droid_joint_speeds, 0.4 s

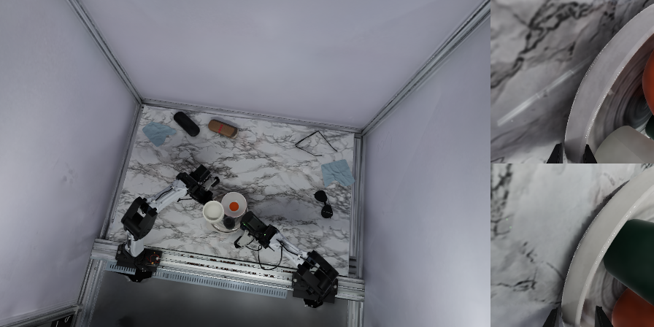R joints 57 102 55 -13 -4 -97, 210 -52 28, 22 46 -86, 36 78 51, 27. L joints -32 118 80 -49 30 -10, 283 124 25, -21 -44 -87, -34 -80 49, 16. Camera 64 -65 1439, 29 4 -96, 15 -99 1

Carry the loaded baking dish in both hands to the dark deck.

[0.00, 0.00, -0.01, 0.02, 0.00, -0.01, 1.00, 0.00, 0.00, 0.00, 0.01, 0.01, -0.01, 1.00]
